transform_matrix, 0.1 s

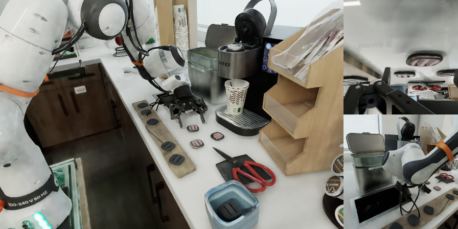R 541 76 21, -14 -77 -63, 98 -18 1, 84. Camera 206 -551 478, 32 81 -49, 91 -42 -9
matrix: 0.122 0.983 -0.138 0.541 0.617 -0.184 -0.766 0.076 -0.778 0.009 -0.629 0.021; gripper: 0.084

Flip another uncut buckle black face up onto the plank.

matrix: 0.129 0.978 -0.163 0.543 0.628 -0.208 -0.750 0.080 -0.768 -0.006 -0.641 0.013
